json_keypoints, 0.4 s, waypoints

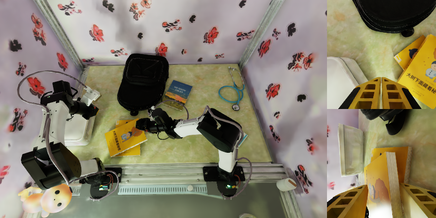R 239 123 55, 21 84 -50, 14 -53 -84, 45. L 286 333 158, 40 -29 -87, -57 -82 1, 0. Camera -116 0 846, 51 -1 -86, -1 -100 0
{"right": {"points": [213.7, 21.9, 115.5, 234.8, 139.8, 82.5, 243.6, 105.4, 28.5]}, "left": {"points": [237.7, 368.1, 262.6, 280.2, 325.1, 158.4, 291.6, 341.5, 158.2]}}

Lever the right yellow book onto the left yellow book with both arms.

{"right": {"points": [216.2, 6.8, 103.2, 228.8, 127.5, 75.5, 239.7, 95.6, 19.2]}, "left": {"points": [237.5, 368.4, 262.4, 280.1, 325.4, 158.3, 291.6, 341.8, 158.1]}}
